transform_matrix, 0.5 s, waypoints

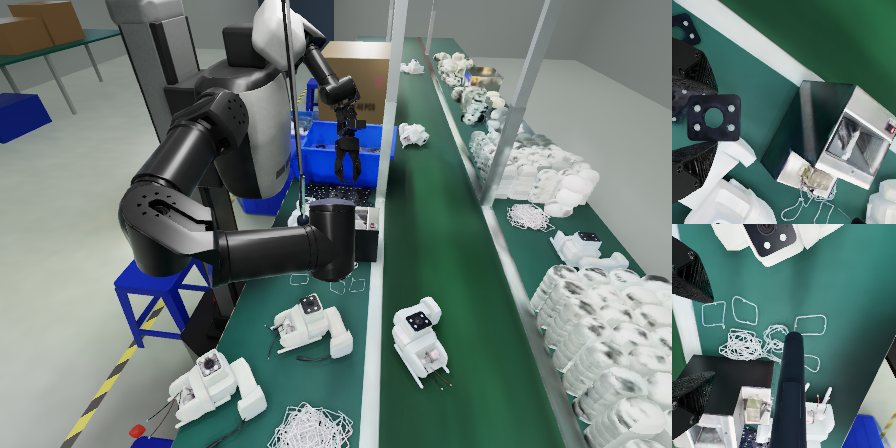R 251 -216 195, -9 56 -82, -12 82 57, 64. L 252 260 157, 12 -56 -82, -88 -44 17, 44. Camera 347 -840 819, -10 78 -62, 99 13 0
right matrix: -0.989 -0.120 -0.090 0.251 -0.150 0.816 0.559 -0.216 0.006 0.566 -0.824 0.195; gripper: 0.064
left matrix: 0.455 -0.883 0.117 0.252 -0.701 -0.437 -0.563 0.260 0.548 0.174 -0.818 0.157; gripper: 0.044

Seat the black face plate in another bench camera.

right matrix: -0.956 0.253 -0.149 0.290 -0.017 0.457 0.889 -0.123 0.293 0.853 -0.433 0.244
left matrix: 0.522 -0.837 0.166 0.271 -0.293 -0.359 -0.886 0.161 0.801 0.414 -0.433 0.236; gripper: 0.038
